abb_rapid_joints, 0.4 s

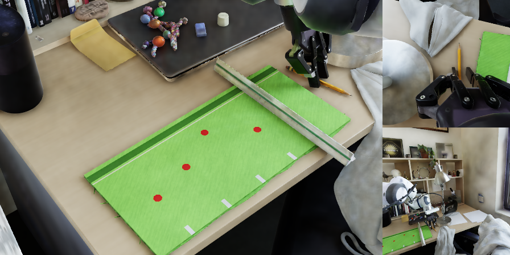R joints 10 60 4 -67 -22 110 -40, 686 83 15, -18 -35 -92, -89 46 0, 29. Camera -151 173 701, 69 13 -71, 18 -98 -1
MoveAbsJ [9.9,59.6,4.3,-67.1,-22.4,109.6,-40.4], vmax, fine, tool0;
g_MoveTo 29.4;

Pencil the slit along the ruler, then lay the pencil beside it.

MoveAbsJ [9.6,59.3,4.6,-67.5,-22.4,109.8,-40.3], vmax, fine, tool0;
g_MoveTo 26.0;
